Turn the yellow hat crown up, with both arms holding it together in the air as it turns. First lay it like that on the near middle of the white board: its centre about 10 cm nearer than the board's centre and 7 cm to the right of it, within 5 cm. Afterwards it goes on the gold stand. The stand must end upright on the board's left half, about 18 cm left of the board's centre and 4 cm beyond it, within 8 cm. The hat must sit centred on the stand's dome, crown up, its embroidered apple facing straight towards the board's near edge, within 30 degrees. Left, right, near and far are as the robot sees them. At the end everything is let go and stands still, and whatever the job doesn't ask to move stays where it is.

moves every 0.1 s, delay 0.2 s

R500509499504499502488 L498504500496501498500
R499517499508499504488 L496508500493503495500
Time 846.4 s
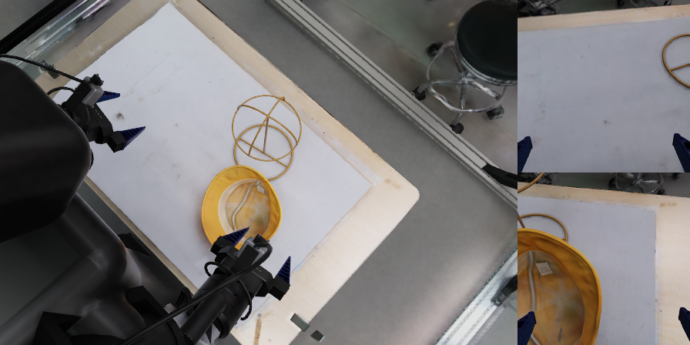C574 R510738279546558567583498445104e443674180 L431740352565558549563495423103e338676278

R500528496511498506472 L494512501490505494500
R500531497513497508478 L493514500487506493500
R500523495507498505488 L495509502492504496500
R500518498507498504483 L496509500492504497500
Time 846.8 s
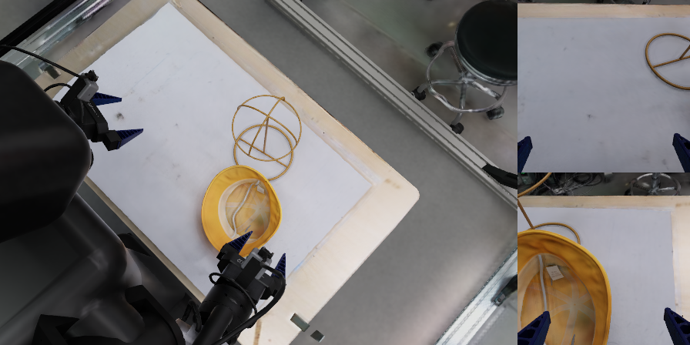C574 R510745279540551576584512447078e452673177 L430743351572558538558479421103e330673290

R499518501509498506484 L499508497489505494500
R500519498506497505491 L496508499492505496500
R500514500506497505485 L498507497492505496500
R501512500506497505486 L499506496490505495500
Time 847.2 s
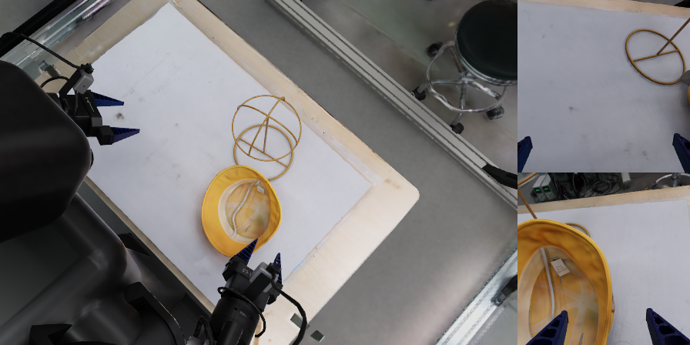C574 R510752279534544583584525452057e466673175 L429746351579556525551463422103e324667312

R500511500505497505492 L498507497492505497500
R500508500503498503500 L498506498495504499500
R501506501502498503500 L500503497494504497500
R501505502503498505500 L502502496492505496500
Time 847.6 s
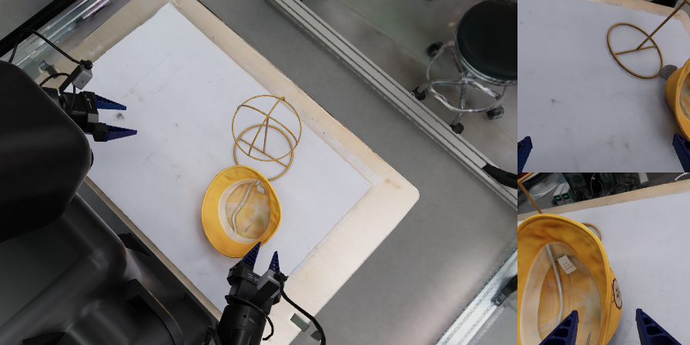C574 R510757279528539588584535458043e479674177 L429748350584553513543450424103e328658337

R502506502504498505500 L501504496492507497500
R501505501503498503500 L500503498495505498500
R501503500501498503500 L500503498495504498500
R502501502502497504500 L502501496492505497500
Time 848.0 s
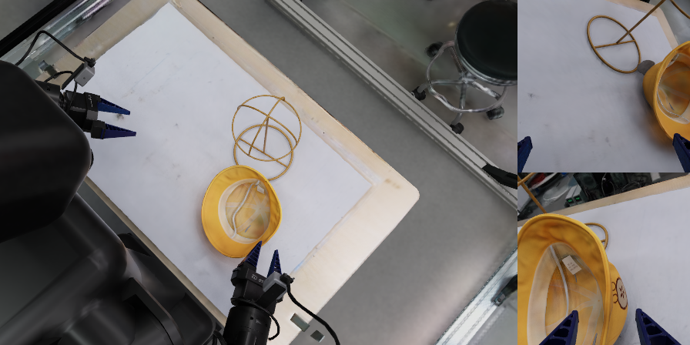C574 R510758280524536590582542462043e484674179 L430748348587549502535440428103e334655349

R502501502501498503500 L501501499496504498500
hold
hold
hold
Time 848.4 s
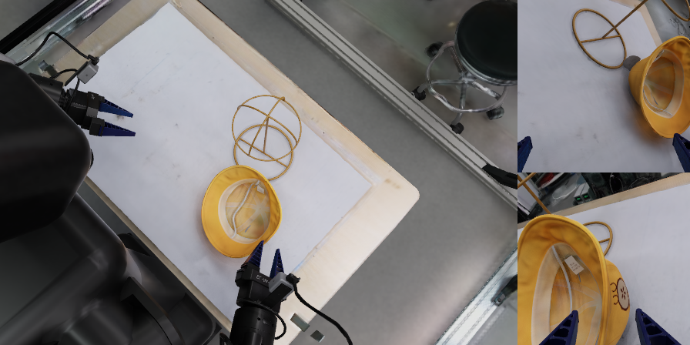C574 R511759280520536591582546465043e489674180 L430748347589546494529434431103e338655353

hold
R502503508
R504506516501500500500
R505508520
R504509520501500500500
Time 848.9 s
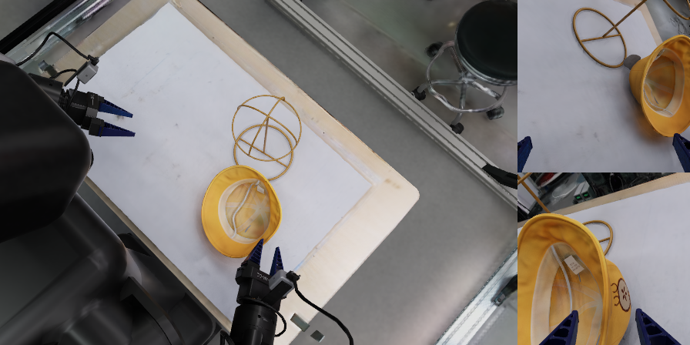C574 R511760282519536591581546465043e489676182 L430749347589546494529434431103e338656353

R503507515
R503505510
R501503504500500500460
R500501501500500500460
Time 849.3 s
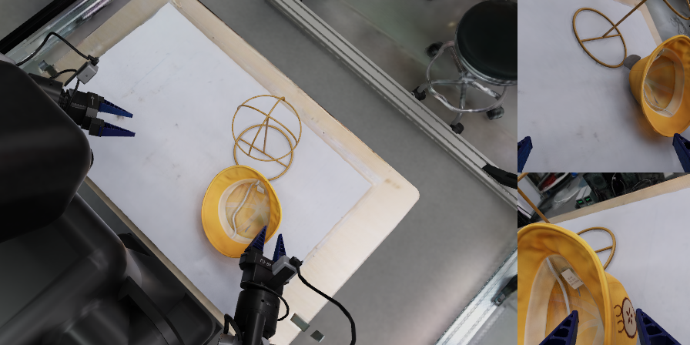C574 R513762290520534592581547465043e490680186 L430749347589546494529434431103e338656353

R500502499499500500473
R500501500500500500492
R500501499500500500494
R500501499500500500494
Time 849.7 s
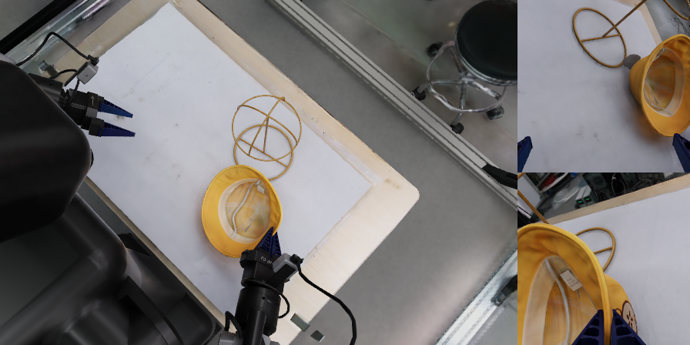C574 R513763290520534592581547465007e490681187 L430749347589546494529434431103e338656353

R500501500499500500494
R501494502499495500494 L502499498496501499500
R502487503500491499494 L504499495492503498500
R503478506500486497494 L508497493489506497500
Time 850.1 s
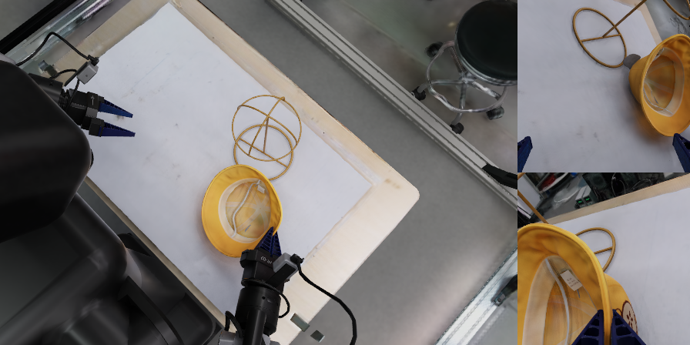C574 R513762290518535592581547466007e492680187 L430748347589545493529433432103e338656354

R500472508500482498494 L510496491486508496500
R499468508501481498494 L512494491485509495500
R496468507501481497494 L513493490485509496500
R492468506500481497494 L515490489486509496500
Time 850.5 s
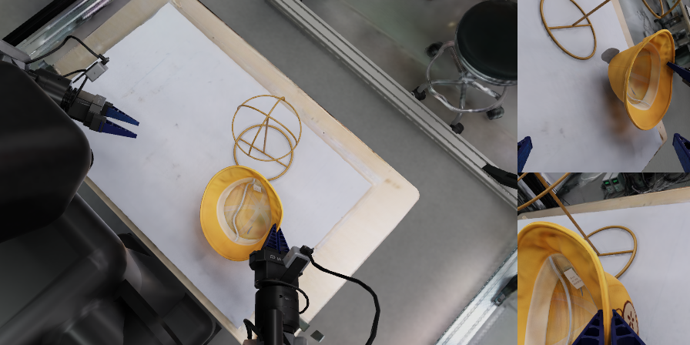C574 R514754292499535594588545484007e506670189 L434746342590537476518419444103e345658359

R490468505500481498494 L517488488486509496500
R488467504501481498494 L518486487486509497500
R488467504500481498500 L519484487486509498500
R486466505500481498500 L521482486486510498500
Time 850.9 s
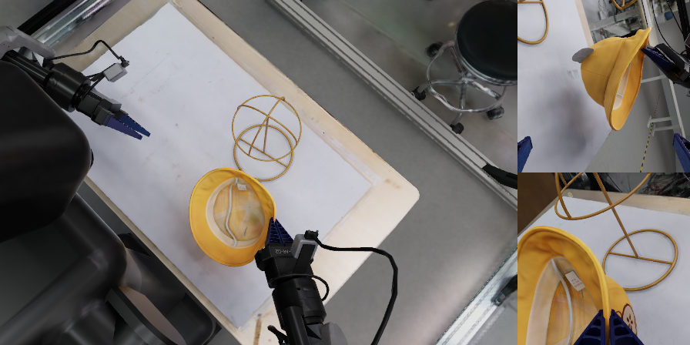C574 R511741293475536590590542509002e519657194 L441741337587523457507407463103e355664362

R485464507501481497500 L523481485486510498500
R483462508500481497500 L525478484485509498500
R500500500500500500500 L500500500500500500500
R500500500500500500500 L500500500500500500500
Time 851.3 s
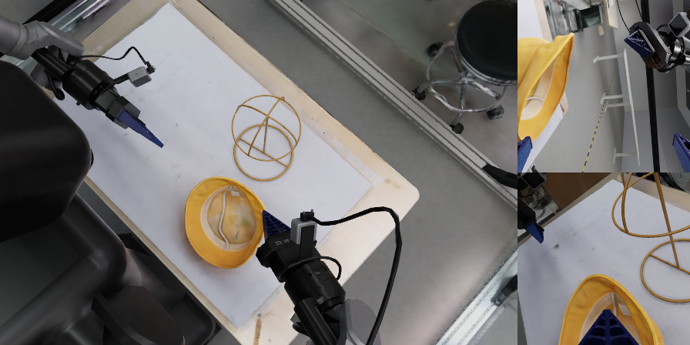C574 R505727294452538579586539533000e526646199 L450733330580509441500401485103e364668365

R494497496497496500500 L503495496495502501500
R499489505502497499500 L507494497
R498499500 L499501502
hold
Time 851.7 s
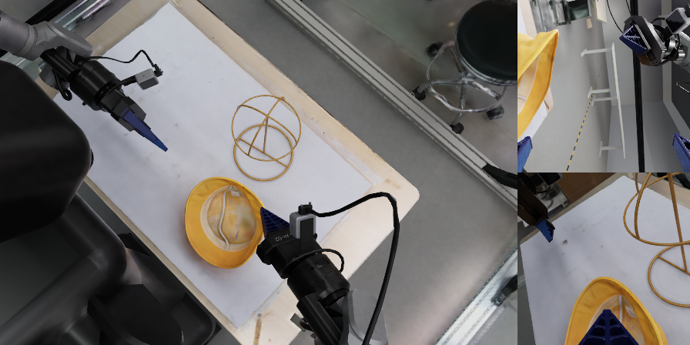C574 R505725295450539577585539536000e527644200 L451731329579506439499401488103e367669365

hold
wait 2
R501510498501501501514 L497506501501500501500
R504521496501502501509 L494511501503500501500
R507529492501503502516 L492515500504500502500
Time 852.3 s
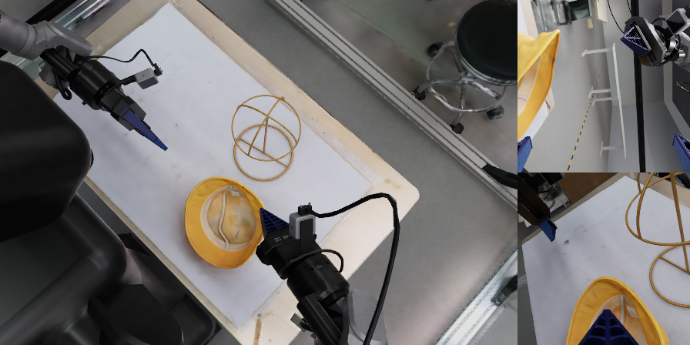C574 R504726295450538578585539536002e527645201 L451732329579507439499401488103e367669365

R507531492501503502510 L492518501504500502500
R508534491500503502516 L492518501504500502500
R508532492501503502511 L491518501504500502500
R506519495500502501506 L495511500
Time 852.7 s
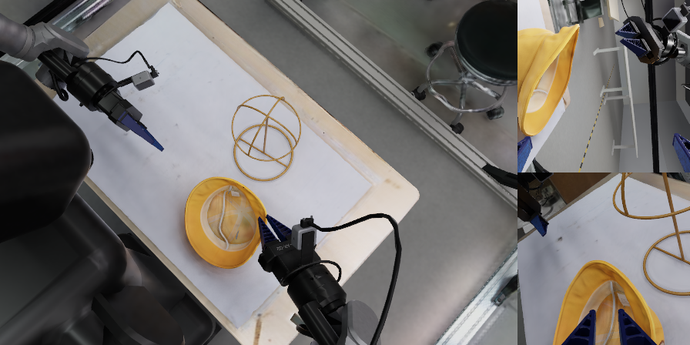C574 R506738292451535580585541534021e525655202 L448738330579512440502402482103e367671364

R505517496499502501513 L496510500501500501500
R505519496500502502512 L496511500502501501500
R505520494499502502506 L495511499502501502500
R504513495 L497507499
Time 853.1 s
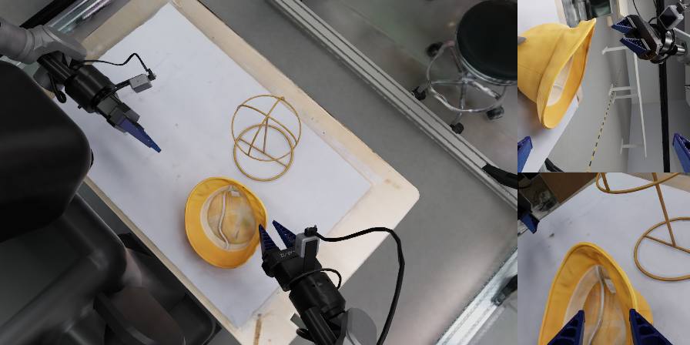C574 R508746290452533581585543532037e523663204 L445743330579516440504402479103e367672363

R502510496498502501500 L498507499
R502510497498502502500 L498507499501500501500
R502510497498502502500 L498506499
R502508498498501502500 L498505498
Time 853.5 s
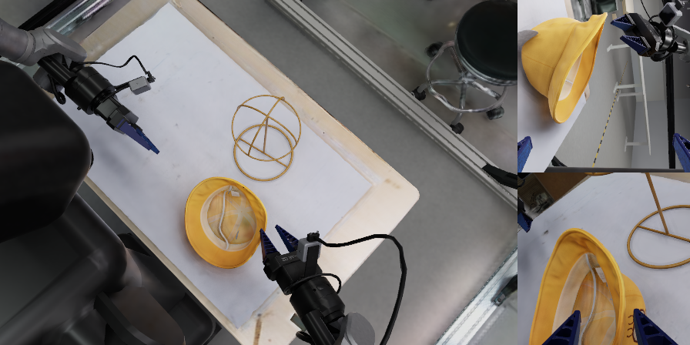C574 R509752289454534582584545529040e521667206 L444747330578518440505403477103e367674362

R502506498 L498505498501501500500
R502506498499501501500 L499504499
R501507498498501501500 L499503499
R500506498 L499503499500500501500
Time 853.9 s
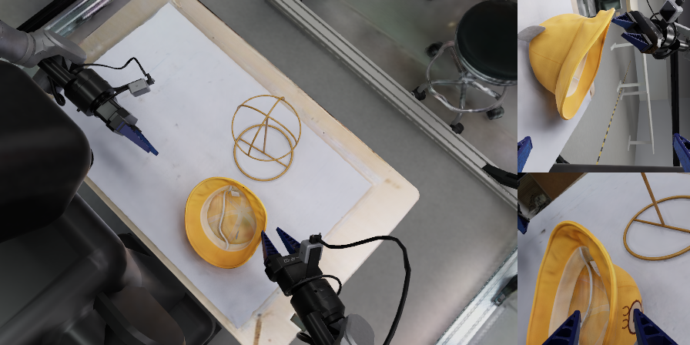C574 R510755288454534582584548527040e520670207 L443749330577520440506403476103e367674362

R501505498499501501500 L499503499
R501503499 L500502499
hold
hold
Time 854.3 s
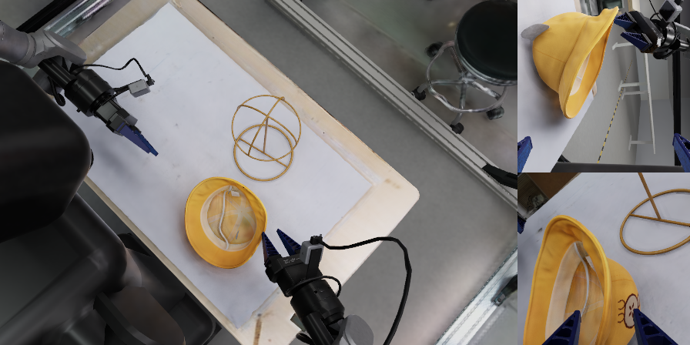C574 R510757288455535582584549525040e520671208 L443750330577520440507403476103e368675362

hold
R496503507
R493506515499499499500
R491506518
R491506518
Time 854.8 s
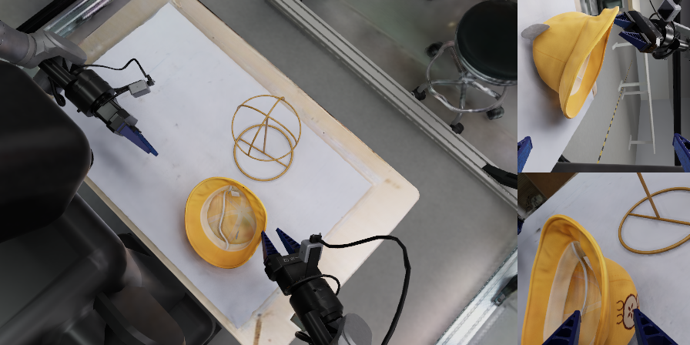C574 R510758289455535582584549524040e519672209 L443750329577520440507403476103e368675362

R492505513
R495504509
R498502504500499499461
R499501501500499499461
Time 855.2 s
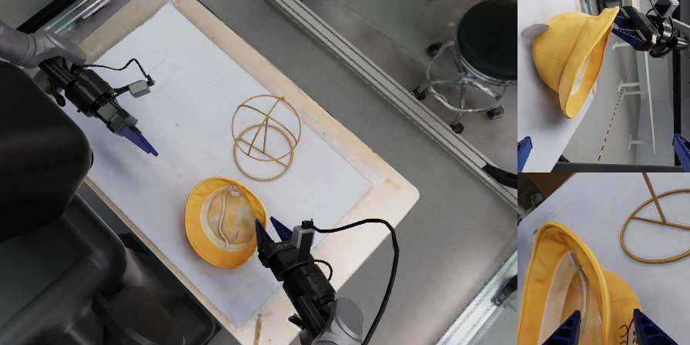C574 R506760296455536582584549525040e519674212 L443750329577520440507403476103e368675362

R501501500499500499475
R501501499499500499494
R501501499500500500494
R501501499500500500494
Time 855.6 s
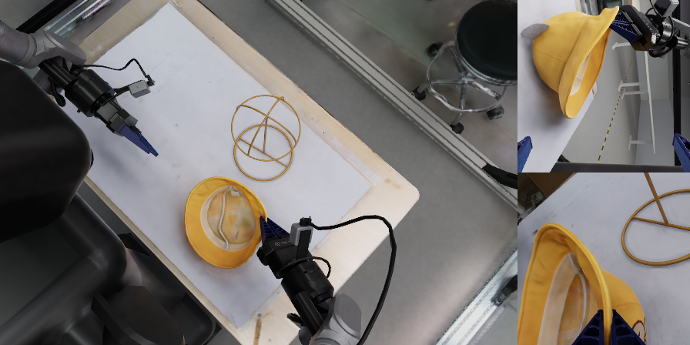C574 R506760297455536582584549525007e519674213 L443750329577520440507403476103e368675362

R500492502500496499494 L500501499
R500484505500491498494 L500503498500501501500
R498473508501486498494 L502502496498502501500
R495467508501483498494 L505500496497502501500
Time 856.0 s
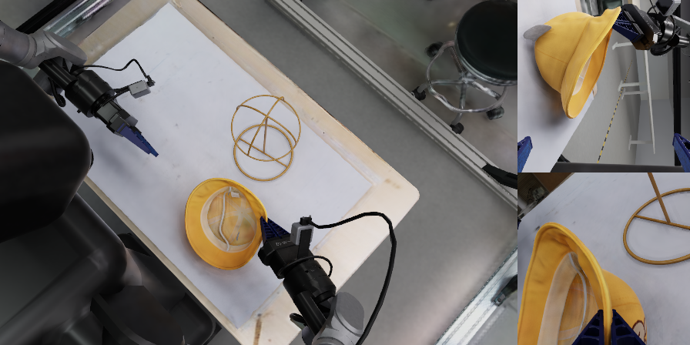C574 R506759297452537579583548528007e521673214 L443750329577521440507403476103e368675361

R493465507501482498494 L508496495496502500500
R491466506501481498494 L510492494495502500500
R489466505501482499494 L512488492493502499500
R488466506501483499494 L514485491492502499500
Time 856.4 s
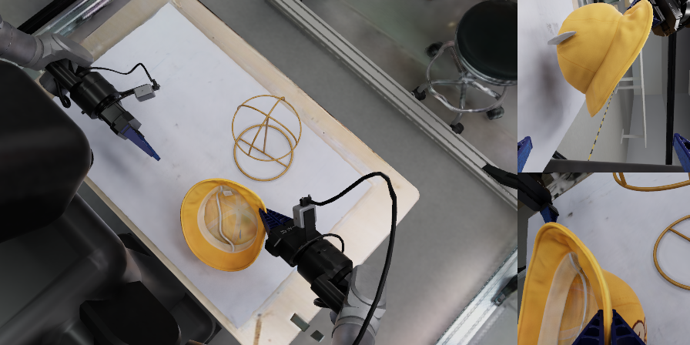C574 R504746299435539565575545548007e527664219 L445750327575518437508402481103e371677361

R484465505501482498494 L517481490490502499500
R483462506501482498494 L520476490489502498500
R480458507501481498494 L523472489488502498500
R479456509501481498494 L526468488486502497500
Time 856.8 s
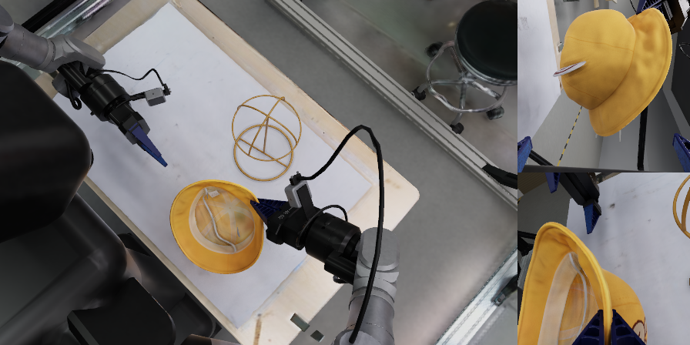C574 R498732301421540547561543566007e532656226 L451743323573509432507400494103e376678361

R478452511502482498494 L528463486485503496500
R477451512502482498494 L528463487485503497500
R480458511501486499494 L524468490488502497500
R485467510501490499494 L518474491491501497500
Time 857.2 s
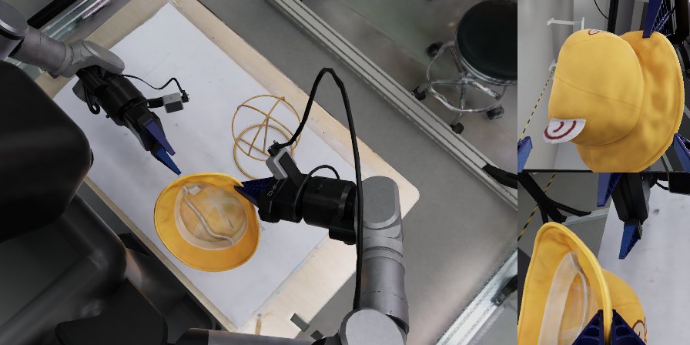C574 R490714304413543525543540581007e534647234 L462730317571492430504401515103e382680360

R492483505500494500494 L510486496495501499500
R497494502 L504494499
L501498501
hold
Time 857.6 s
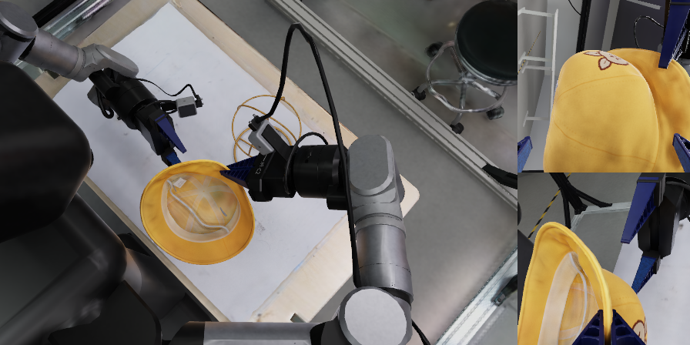C574 R485703308411544515534539586007e535642240 L468722314569483430502403526103e385681360

hold
hold
hold
hold
hold
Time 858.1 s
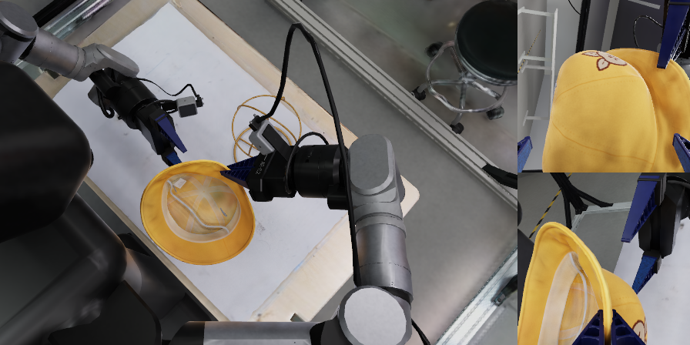C574 R485703307411543515533539586007e534643240 L468722315569482430502403526103e386681360

L507497493
L515495485
L519493480
L519492479
L514494484
L510496489
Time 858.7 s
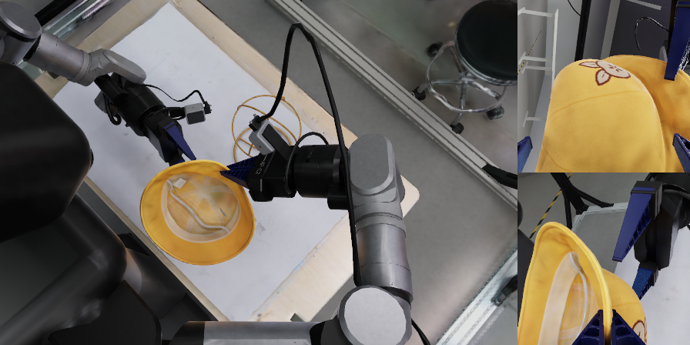C574 R485703307411543515533539586007e534642240 L474720309569483430502403526103e387681359

Re501494501 L505498495
Re501494501 L502498498
L501500499501500500460
L501500500501500500460
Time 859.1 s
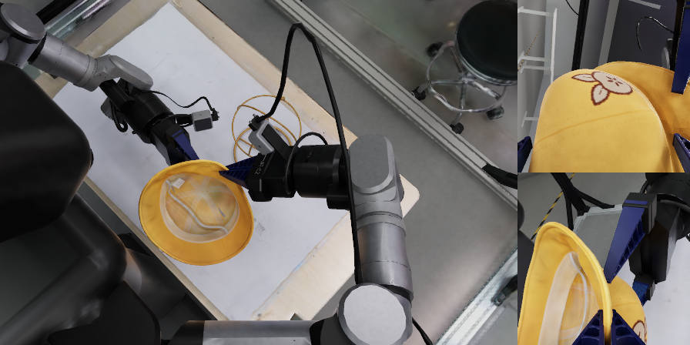C574 R485703307411543514533540586007e535642241 L477719305569482430502403526103e389682359

L500499500500500499460
L500499499500500499460
L500499499500500500460
R496502504504500498494 L497501506504500498490
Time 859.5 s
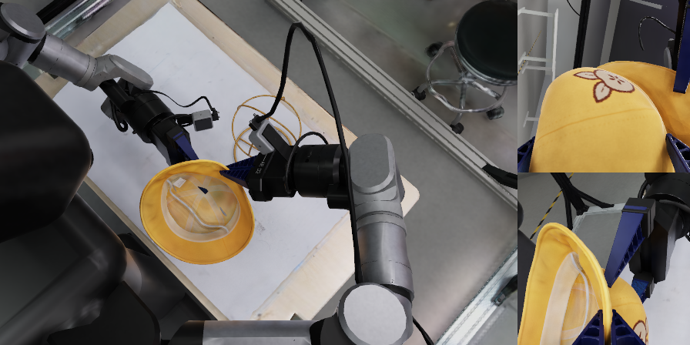C574 R485703307411543514533539586007e535641241 L477719305569483430502403525092e389681359

R491503509509500496494 L493502513508499497490
R486503513513499495494 L489504520513499495490
R483504515516498494494 L486504523516499494490
R482504516517498494494 L485504524517499494490
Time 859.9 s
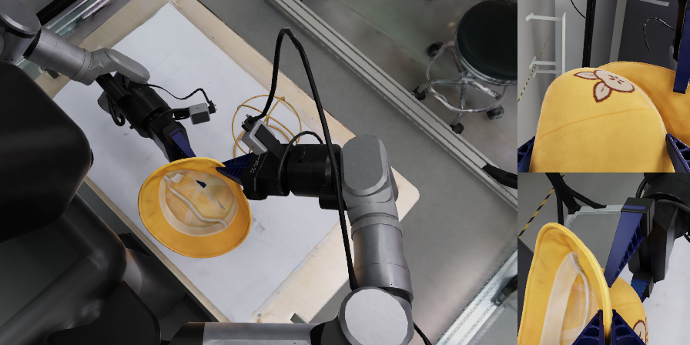C574 R482704310412545518534530589007e535641239 L475720309569487429499401516092e387679361

R483504515518499494494 L485504523517499494490
R483504514518499494494 L486503522517500494490
R483504514517499495494 L486503521517500495490
R484504513518499495494 L486503521518499495490
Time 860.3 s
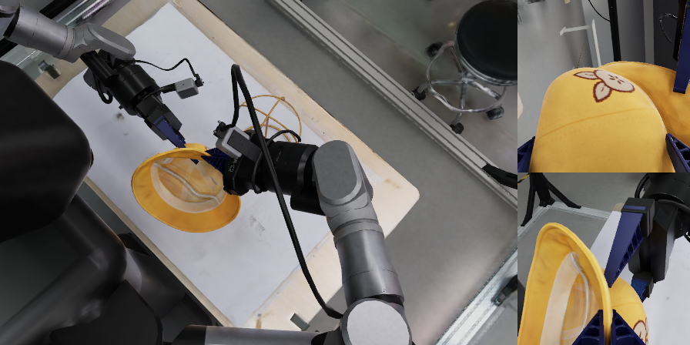C574 R475706316416546528533503594007e535643236 L469722320570500429490401490092e380672366

R484504512518500495494 L486502520518499495490
R485504512517500495494 L487501518517500495490
R485504512517500495494 L487501518517500495490
R486504511518500496494 L487501517517500495490
